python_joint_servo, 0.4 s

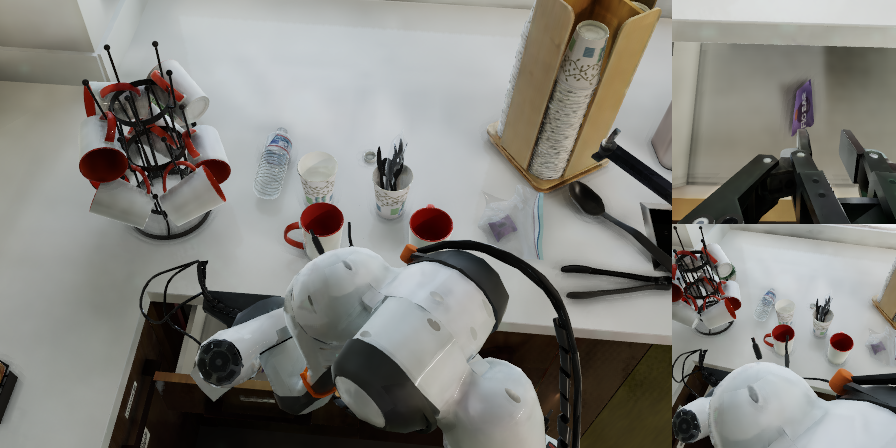R joints -3 16 -2 -137 -75 155 -60, 529 -76 17, 28 -43 -86, -84 -55 0, 28. Camera 19 321 1245, 37 -47 -80, -78 -62 0
arm.servo_j([-0.053, 0.276, -0.027, -2.392, -1.304, 2.705, -1.039])
arm.gripper.move(0.028)

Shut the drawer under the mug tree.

arm.servo_j([0.119, 0.262, 0.025, -2.482, -1.505, 2.486, -0.646])
